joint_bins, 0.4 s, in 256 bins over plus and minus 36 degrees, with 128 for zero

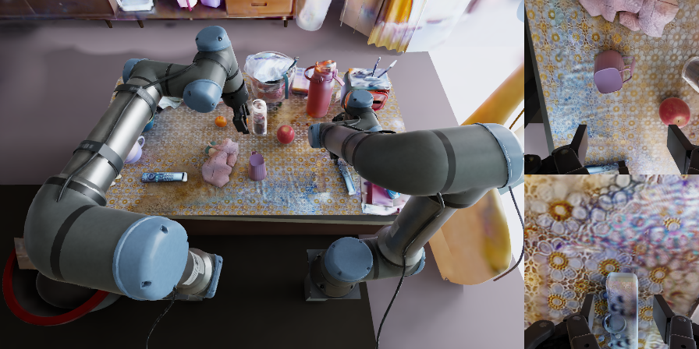R joints -83 -100 -125 -53 90 -2, 426 -365 29, -13 -3 -99, 15 -99 1, 54. L joints -101 -84 -102 -82 79 -102, 409 6 290, 0 -20 -98, 100 0 0, 70. Camera -183 -45 1019, 49 0 -87, 0 -100 0

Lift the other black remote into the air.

128 125 126 133 128 128 158 128 128 128 128 128 128 202
